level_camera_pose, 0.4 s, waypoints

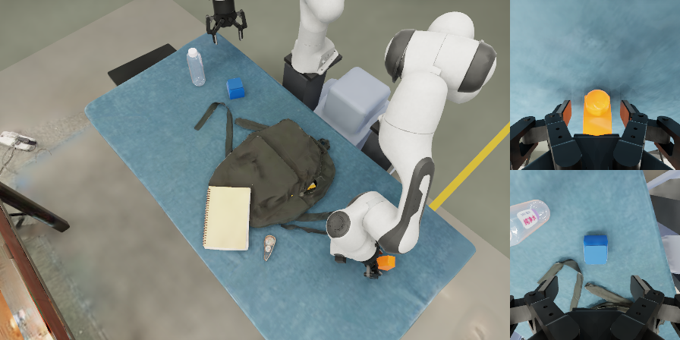R -100 864 997, 6 96 -27, 97 0 24, 85. L 395 1066 220, 56 82 -12, 20 0 98, 58. Camera 1093, 0 89 46, 100 0 0
R475716499506596473597500524085 L599767305556582488520500598058

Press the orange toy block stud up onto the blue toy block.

L599766305556582488520500598058
